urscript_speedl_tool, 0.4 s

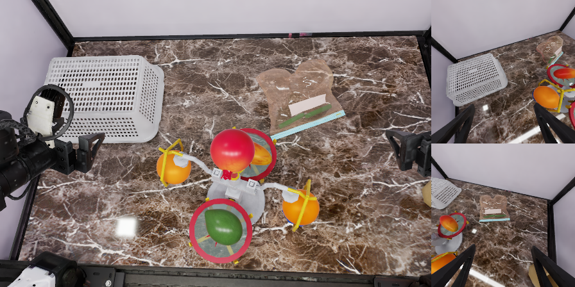R 317 557 268, -23 58 78, 96 2 27, 90. L -306 559 288, 31 59 74, 92 0 -39, 93. Camera 850, -7 91 41, 100 7 0

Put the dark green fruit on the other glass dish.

speedl(in_tool([0.000, 0.000, -0.001, 0.00, 0.00, -0.01]), a=5) # right
rq_move(14) # right
speedl(in_tool([0.000, 0.000, 0.000, 0.00, 0.00, 0.00]), a=5) # left
rq_move(4) # left
